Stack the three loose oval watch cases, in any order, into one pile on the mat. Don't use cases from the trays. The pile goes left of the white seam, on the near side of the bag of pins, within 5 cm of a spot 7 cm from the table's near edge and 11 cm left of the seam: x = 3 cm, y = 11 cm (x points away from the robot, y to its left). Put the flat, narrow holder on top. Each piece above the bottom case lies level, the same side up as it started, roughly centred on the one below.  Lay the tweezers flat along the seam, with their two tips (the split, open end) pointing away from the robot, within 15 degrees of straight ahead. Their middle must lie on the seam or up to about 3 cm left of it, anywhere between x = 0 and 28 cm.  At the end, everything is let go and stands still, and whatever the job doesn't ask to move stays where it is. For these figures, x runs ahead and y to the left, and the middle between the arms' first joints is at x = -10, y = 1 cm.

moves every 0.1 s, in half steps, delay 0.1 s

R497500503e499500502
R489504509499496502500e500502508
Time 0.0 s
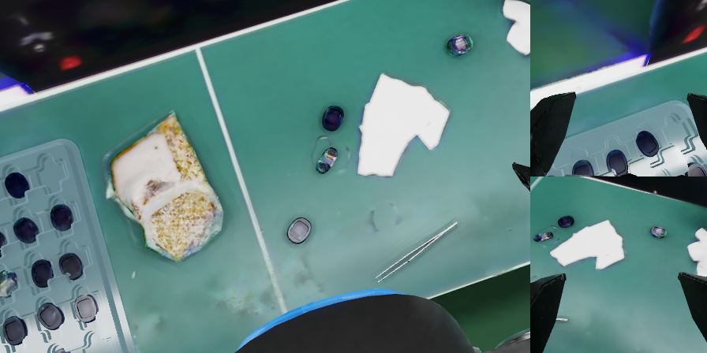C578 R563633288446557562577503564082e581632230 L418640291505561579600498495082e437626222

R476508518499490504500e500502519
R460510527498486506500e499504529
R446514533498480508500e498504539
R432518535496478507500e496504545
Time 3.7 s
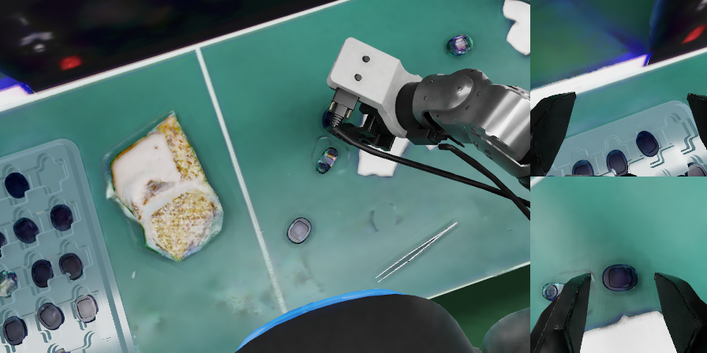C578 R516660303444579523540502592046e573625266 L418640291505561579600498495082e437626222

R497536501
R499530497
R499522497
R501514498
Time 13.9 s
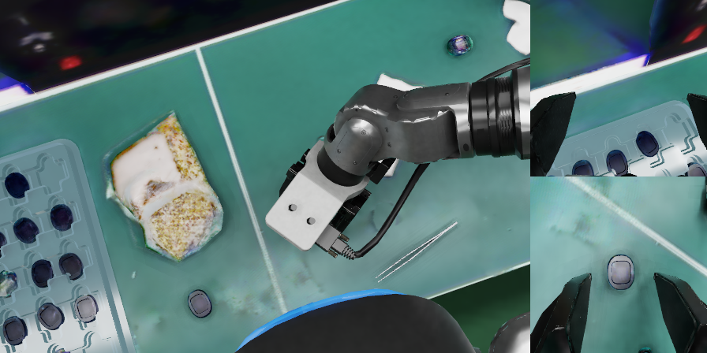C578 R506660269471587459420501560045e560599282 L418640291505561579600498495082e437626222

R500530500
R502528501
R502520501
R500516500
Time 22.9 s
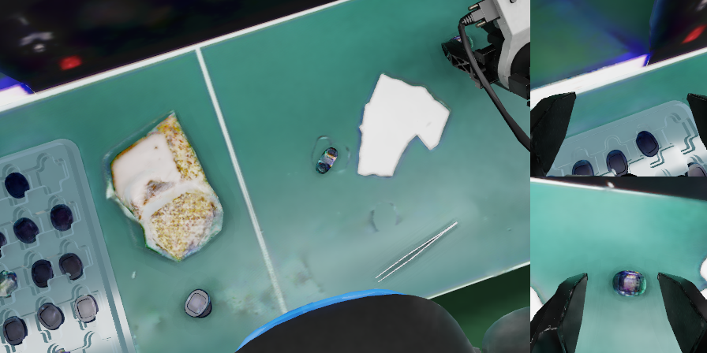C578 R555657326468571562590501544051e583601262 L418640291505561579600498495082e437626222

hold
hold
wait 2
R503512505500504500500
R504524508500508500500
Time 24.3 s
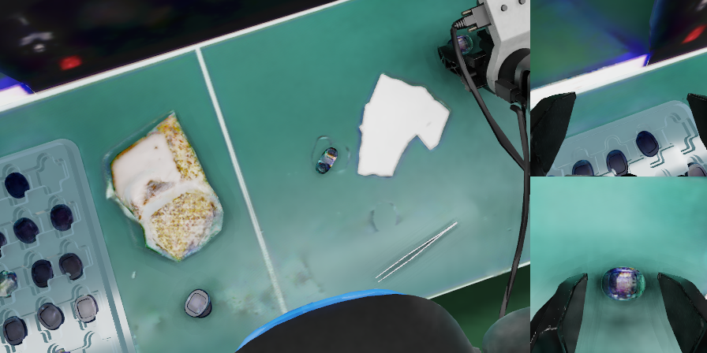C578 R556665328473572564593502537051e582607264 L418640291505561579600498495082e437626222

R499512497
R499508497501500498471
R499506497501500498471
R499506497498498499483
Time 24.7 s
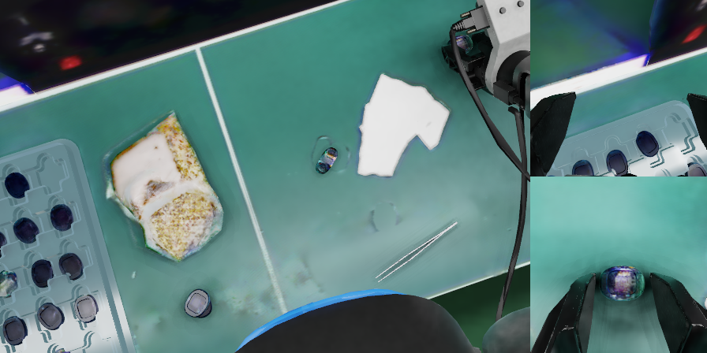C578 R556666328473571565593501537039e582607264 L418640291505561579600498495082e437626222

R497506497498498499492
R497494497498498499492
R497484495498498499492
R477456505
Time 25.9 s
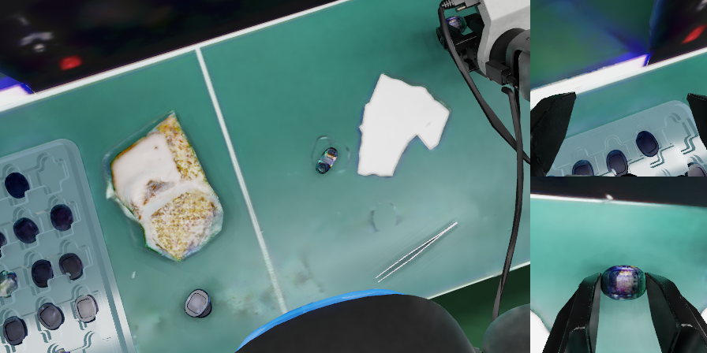C578 R551657330474573564592500538031e581604265 L418640291505561579600498495082e437626222

R499496504
hold
hold
hold
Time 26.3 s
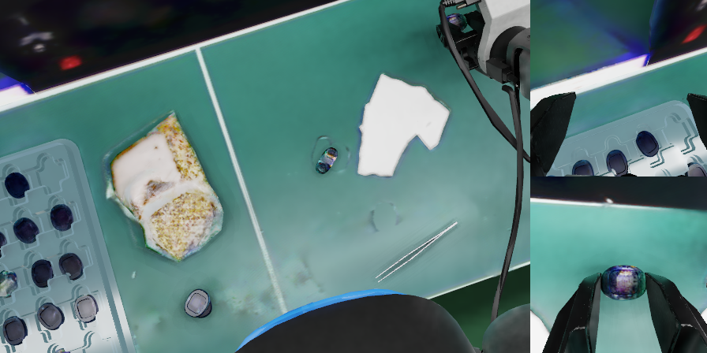C578 R551657330473572564593500538031e581604265 L418640291505561579600498495082e437626222

hold
R482502497499494502490e497502503
R433506487498476506490e490508512
R368510465498448512490e480518525
R308512431497418516490e465522537
R272504391499396516490e450520547
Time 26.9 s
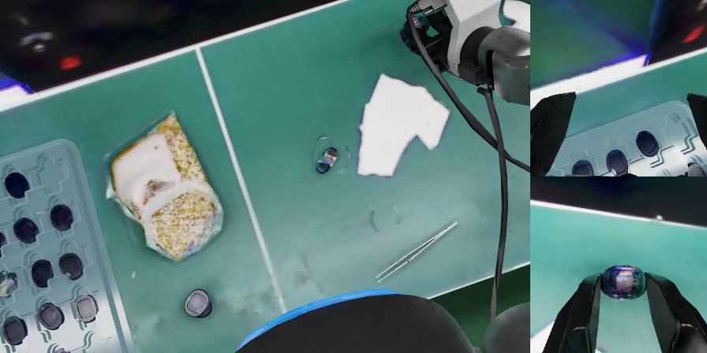C578 R535656327457569557583507555031e578605269 L418640291505561579600498495082e437626222

R259494345504378514490e435514555
R280490299506364508490e422506555
R326490267510356501490e415494551
R387498257514358494490e412484541
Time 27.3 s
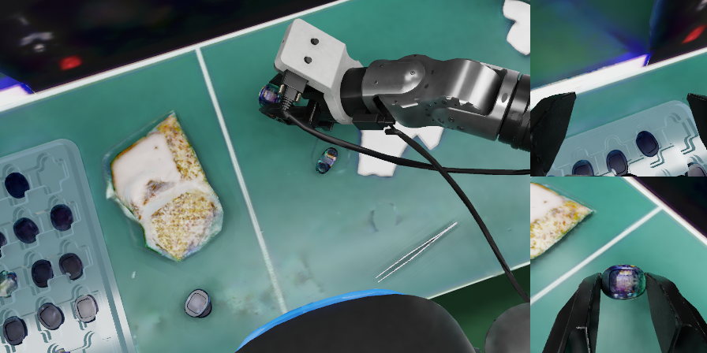C578 R496653306424562519532510594031e568608277 L418640291505561579600498495082e437626222

R448510272517368486490e416476533
R495520308516386482490e426474521
R523524359514412481490e441476513
R529522413511444487490e463484505
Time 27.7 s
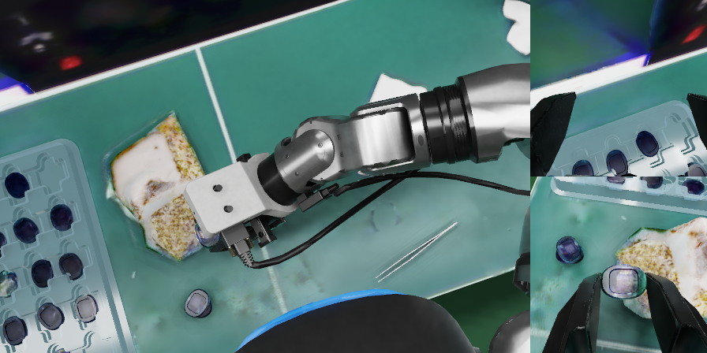C578 R481651264438567461447501585031e552603284 L418640291505561579600498495082e437626222

R520514456504472493490e482492503
R510508480499488496490
R505506489499494497490
R502504492
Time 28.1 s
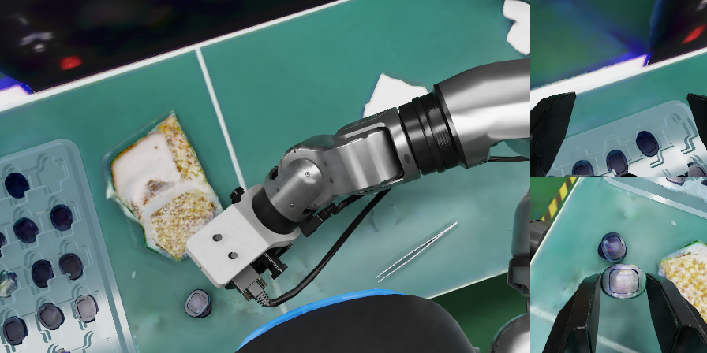C578 R483653256448571453434501575031e548601285 L418640291505561579600498495082e437626222

R502504494
R502504494
R501502496
hold
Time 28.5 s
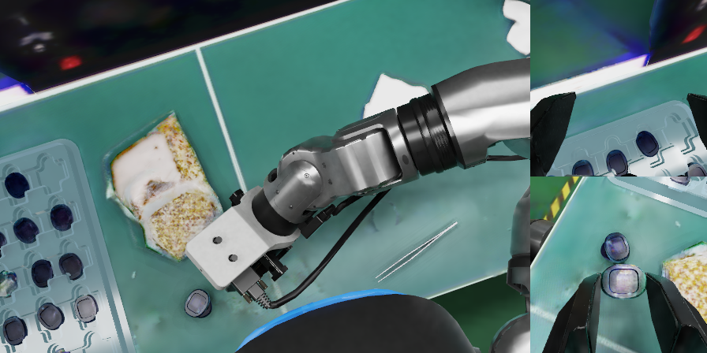C578 R484654256449571452433501574031e547601285 L418640291505561579600498495082e437626222

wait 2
R492504491
R485508483
R479510481
R478512483
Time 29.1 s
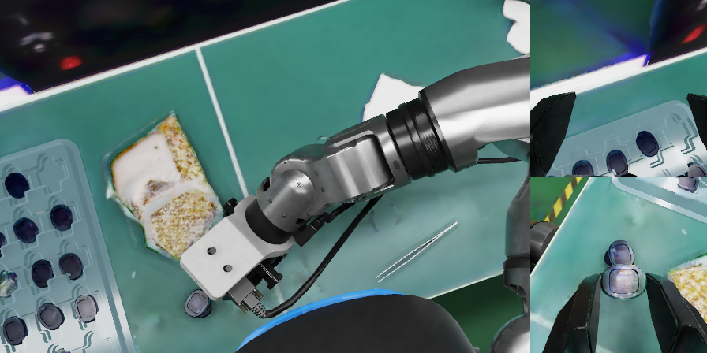C578 R482654253450571451431501573031e545602285 L418640291505561579600498495082e437626222

R481510488
R483514488
R483518488
R484520484
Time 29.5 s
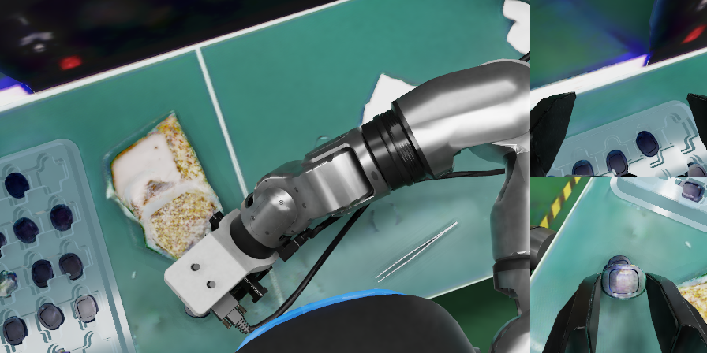C578 R478656250449571451431501573031e541604285 L418640291505561579600498495082e437626222

R490522493
R495520496
R498516499
R498512499
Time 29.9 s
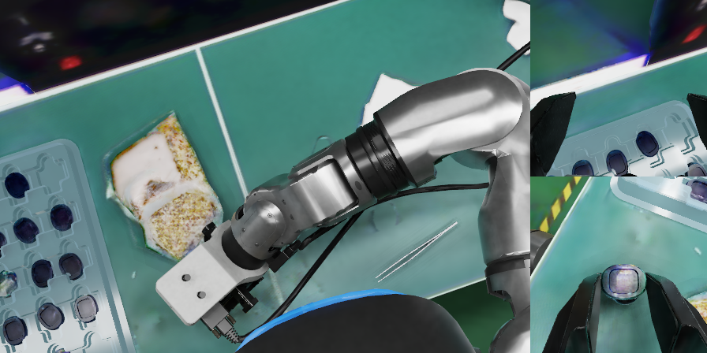C578 R477660248450572451432502573031e538607284 L418640291505561579600498495082e437626222

R500508500500502500516
R500504500500502500516
R500502500500500500511
hold
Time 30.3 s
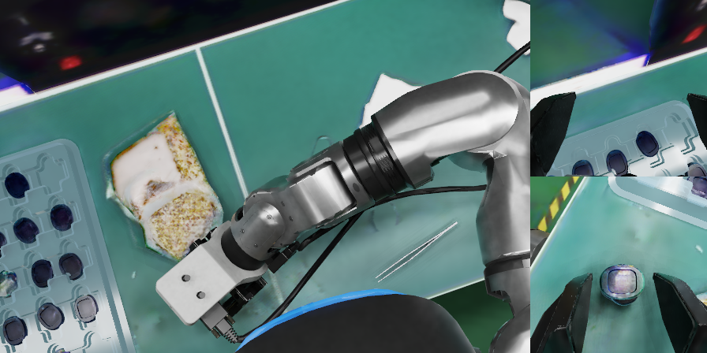C578 R476661248449572452432501573044e538607284 L418640291505561579600498495082e437626222

R501488498
R501472498
R517458518497500501491
R534450538497502501491
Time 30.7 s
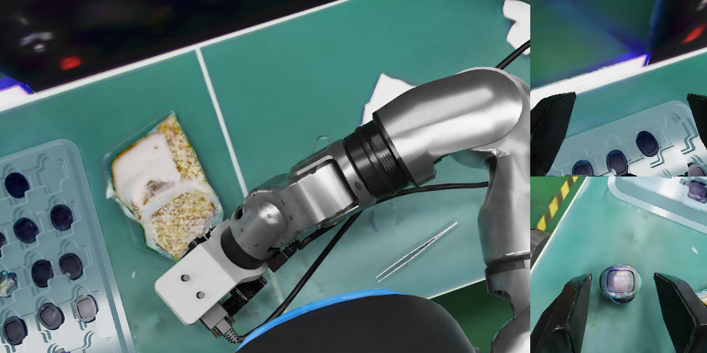C578 R477658249449572453432500573043e539605284 L418640291505561579600498495082e437626222

R546446548497500501495
R546444542
R528462524
R511482505
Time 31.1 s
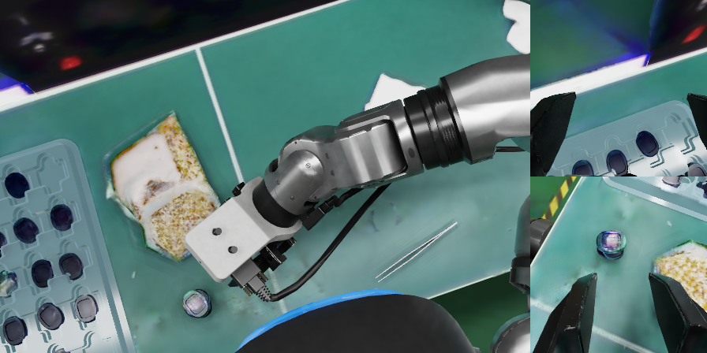C578 R485650258449572453433501575037e549599284 L418640291505561579600498495082e437626222

R500494494
R498496499
R498496499
R497496501
hold
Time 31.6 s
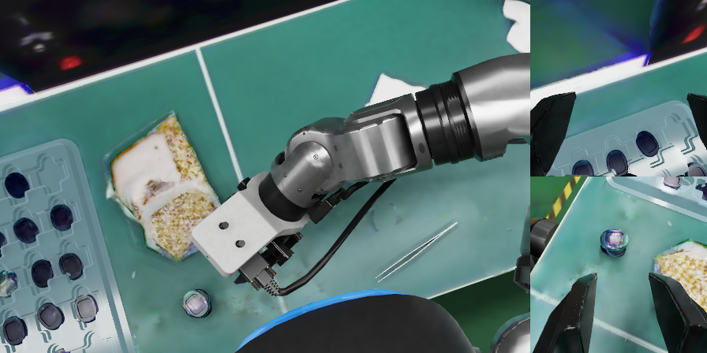C578 R485649258449571452432501574037e550598284 L418640291505561579600498495082e437626222

hold
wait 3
R501502511503500499500e502498501
R508508536508498500500e507494498
R523518572517494499500e514488496
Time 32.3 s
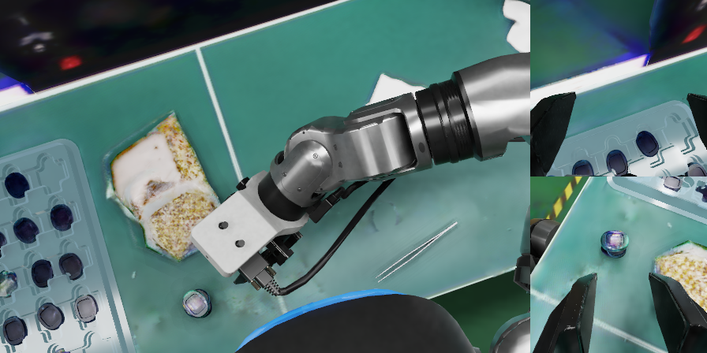C578 R485648259449571452432501573037e551597284 L418640291505561579600498495082e437626222

R550530602526488491500e521484494
R582538618531482480500e523482493
R613540621534476471500e524482491
R633538611533474462500e524484491
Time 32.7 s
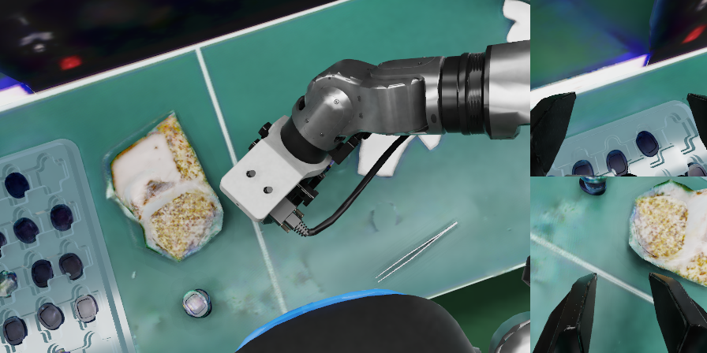C578 R492652274454579458428494569037e553595283 L418640291505561579600498495082e437626222

R629532589525478460500e519488493
R597522558516486469500e512492495
R552512527507492483500e505496497
R522506509502498492500
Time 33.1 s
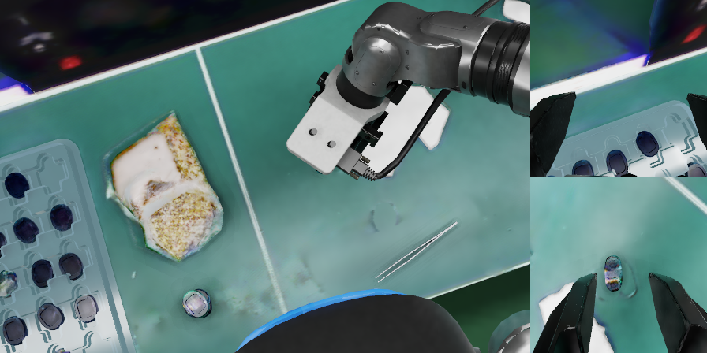C578 R512657290477592468418499557037e557592282 L418640291505561579600498495082e437626222

R510504503
R507502504
R507502504
R505502504
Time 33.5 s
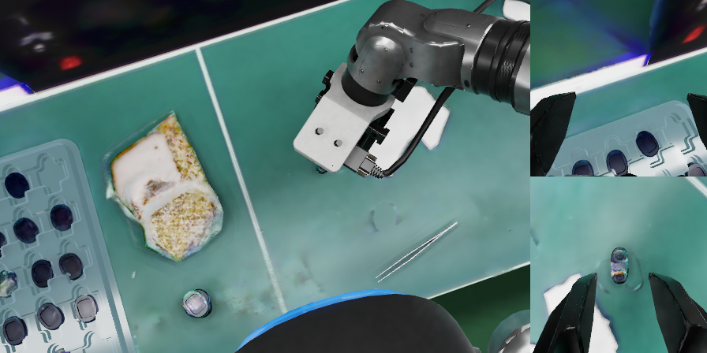C578 R515657291480593468417501556037e557592282 L418640291505561579600498495082e437626222

R503502503
hold
hold
hold
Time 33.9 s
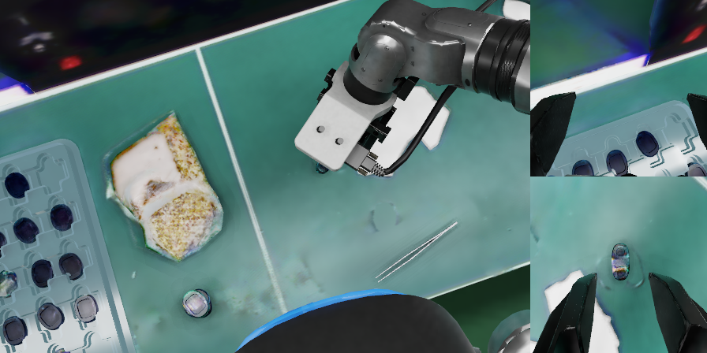C578 R515657291480593469418501557037e557592282 L418640291505561579600498495082e437626222

hold
R497512495
R494522492
R494532492
R496524492
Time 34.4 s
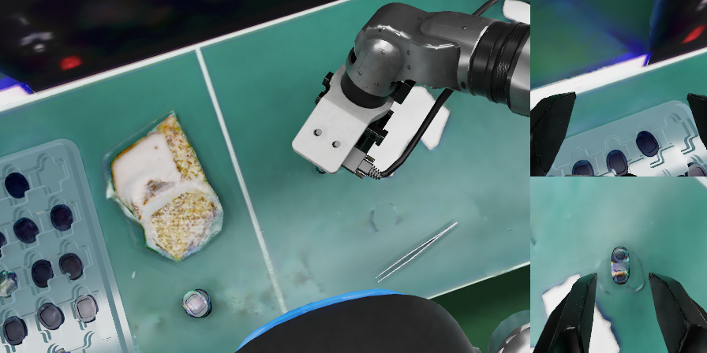C578 R514659291480593468418502557037e556593282 L418640291505561579600498495082e437626222

R499526497
R499530497
R499526497
R501516498
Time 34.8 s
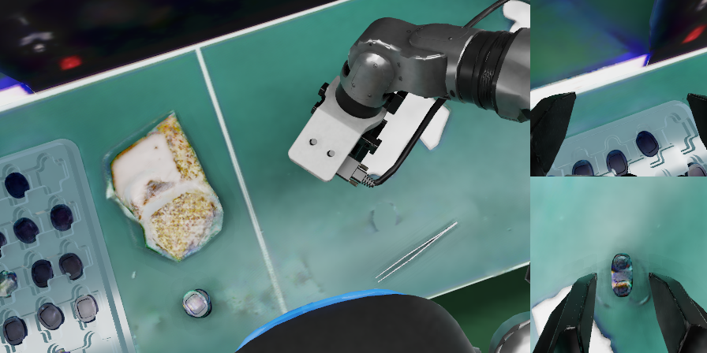C578 R514663290481593468418502557037e555595283 L418640291505561579600498495082e437626222

R500514500
R501512498
R501510498
R501506498500498500470
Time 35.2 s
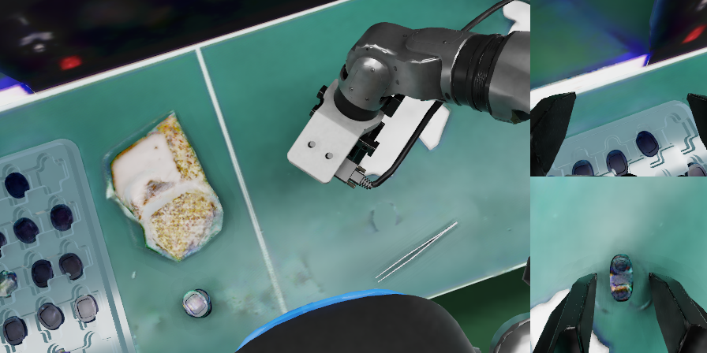C578 R514666290480593469418502557037e555597283 L418640291505561579600498495082e437626222

R501506496500498500470
R503504497498498499484
R503504497
R503494497
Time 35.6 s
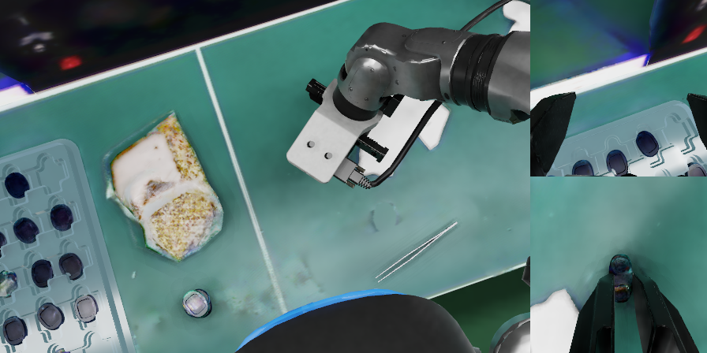C578 R513666290480593469417501556012e554597283 L418640291505561579600498495082e437626222

R503482497
R476456469
R448432446
R455450450
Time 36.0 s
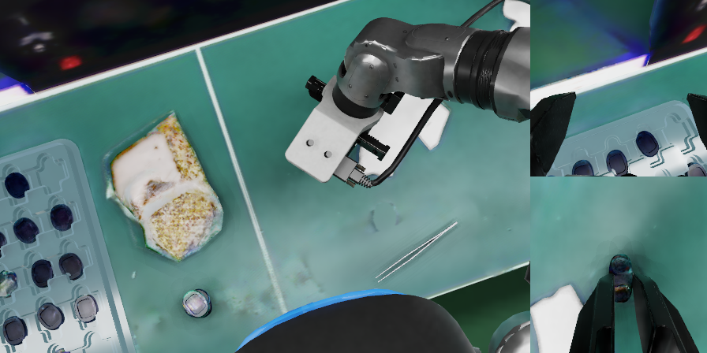C578 R512661289481593470417502556012e555594283 L418640291505561579600498495082e437626222

R480480471
R495498490
R495498496
R494498498
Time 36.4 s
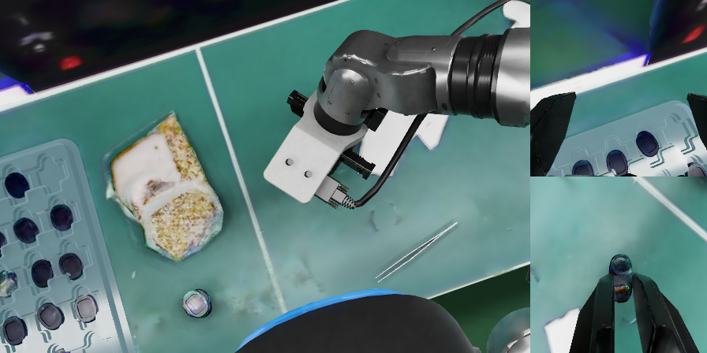C578 R508657284482593468417503556012e553590282 L418640291505561579600498495082e437626222

R494498498
R496498499
hold
hold
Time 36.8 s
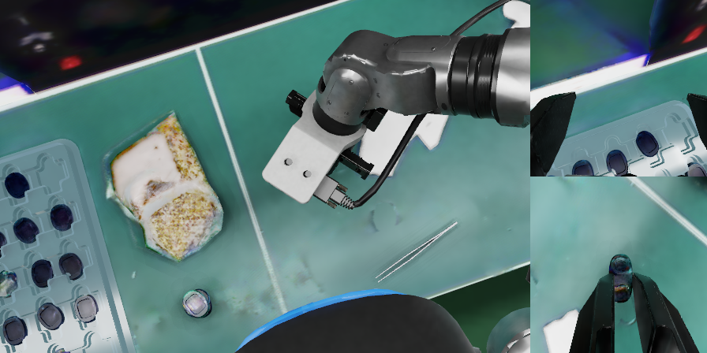C578 R508657284481593469417502556012e553590283 L418640291505561579600498495082e437626222

hold
R491500495500498500490e495500503
R469498486502492501490e477504505
R440494471504484499490e453506510
R416490453504478499490e430510509
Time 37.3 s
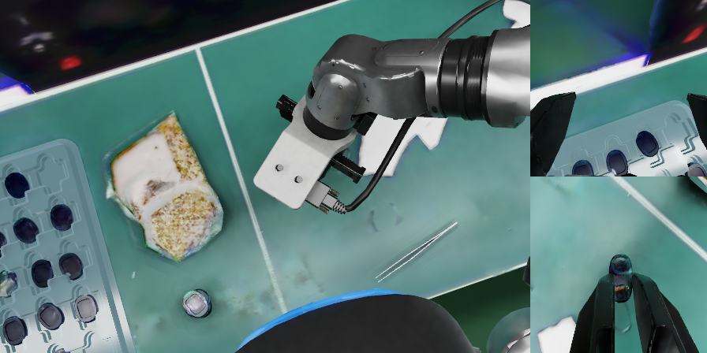C578 R504656282482593468415502553012e550591283 L418640291505561579600498495082e437626222

R406486433504474499490e417512505
R404480418504474501490e411512497
R411478409501476503490e413512490
R428476408499478502490e421512484
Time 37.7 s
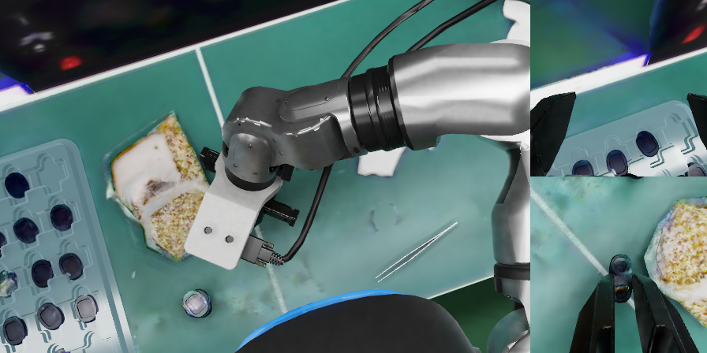C578 R488655267488593466407501536012e536593284 L418640291505561579600498495082e437626222

R447478423497484501490e438510483
R467482450500492500490e462506486
R483490480e483502493
R494494498
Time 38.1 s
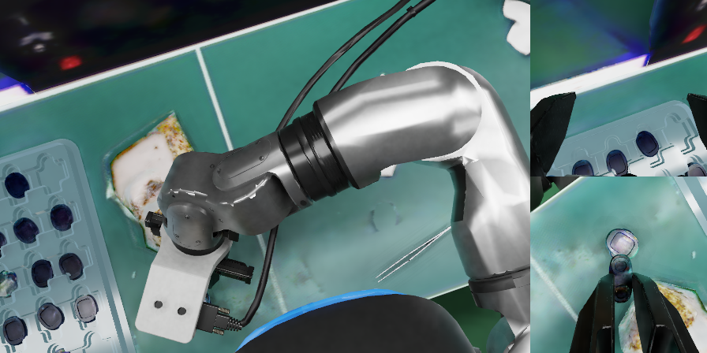C578 R479652254491593464404502527012e525596281 L418640291505561579600498495082e437626222

R497496503
R499496504
R499496504
R499496502
hold
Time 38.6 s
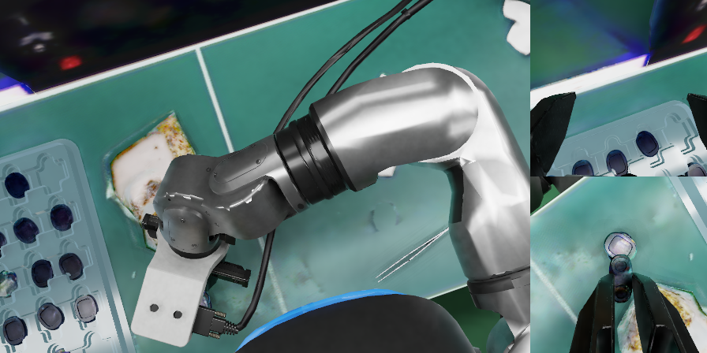C578 R478652254491593464404502527012e524596281 L418640291505561579600498495082e437626222

hold
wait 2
R497506491
R495514482
R493518475
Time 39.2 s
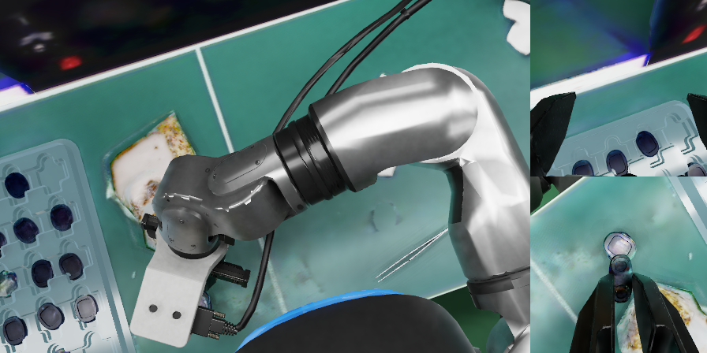C578 R478652253491593464404501527012e524596280 L418640291505561579600498495082e437626222

R495522477
R496528478
R498524485
R500522492
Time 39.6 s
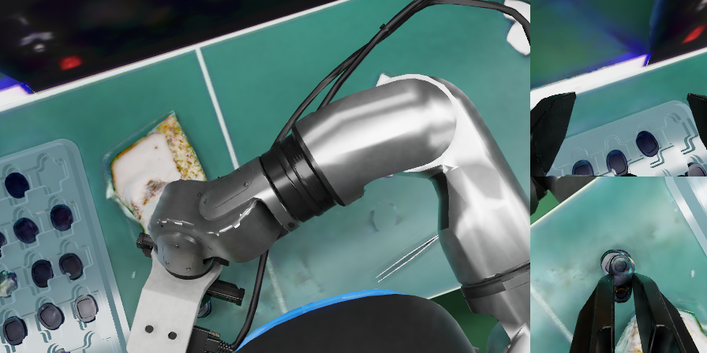C578 R477655249491593465404501526012e521598279 L418640291505561579600498495082e437626222

R501520496
R501518496
R501516498
R502512501500500500517
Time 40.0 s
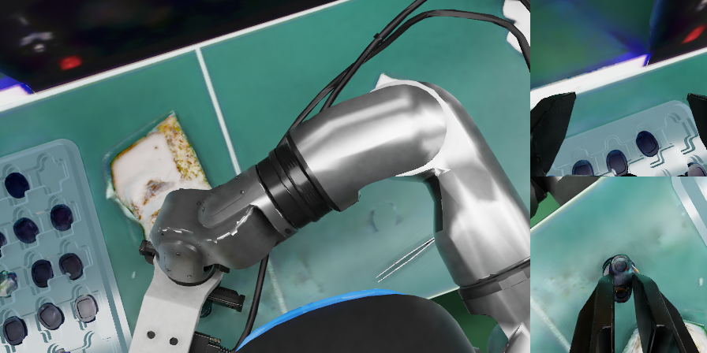C578 R477658248492593464404502527012e521599279 L418640291505561579600498495082e437626222

R503508499498498499517
R501506498498498499513
R500506500
R503492499
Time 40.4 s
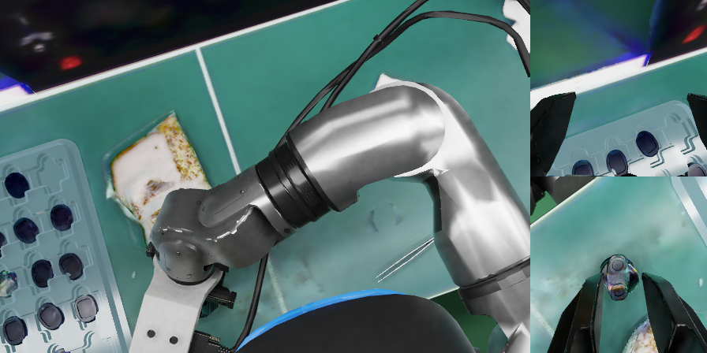C578 R477658248491593464404501527027e521599279 L418640291505561579600498495082e437626222

R503478497
R510456520500488500505
R518444541498476499505
R524438556497468501500
